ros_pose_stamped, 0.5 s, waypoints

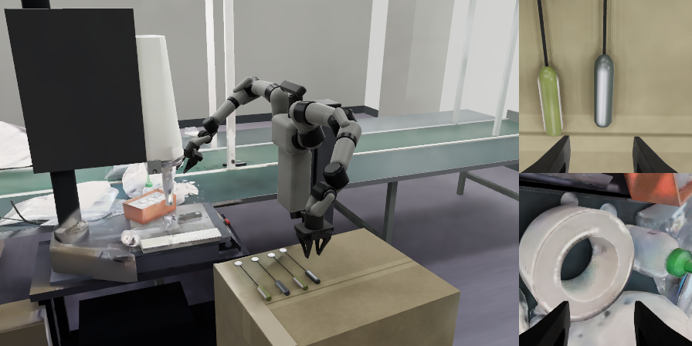R 463 -298 157, 56 17 -81, 81 8 58, 38. L 261 627 174, 0 0 -100, -100 -8 0, 37. Base. Camera 842 1689 867, -34 -88 -34, -93 36 0
right_pose: {position: {x: 0.4625, y: -0.2980, z: 0.1567}, orientation: {x: 0.628, y: 0.715, z: 0.260, w: 0.163}}
right_gripper: {position: 0.0376}
left_pose: {position: {x: 0.2611, y: 0.6266, z: 0.1744}, orientation: {x: -0.734, y: 0.679, z: -0.002, w: 0.001}}
left_gripper: {position: 0.0372}
base: {forward: 0.0000, left: 0.0000, turn_left: 0.000}

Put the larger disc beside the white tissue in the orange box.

right_pose: {position: {x: 0.4062, y: -0.3528, z: 0.1353}, orientation: {x: 0.772, y: 0.514, z: 0.356, w: 0.116}}
right_gripper: {position: 0.0386}
left_pose: {position: {x: 0.2610, y: 0.6267, z: 0.1744}, orientation: {x: -0.734, y: 0.679, z: -0.002, w: 0.000}}
left_gripper: {position: 0.0386}
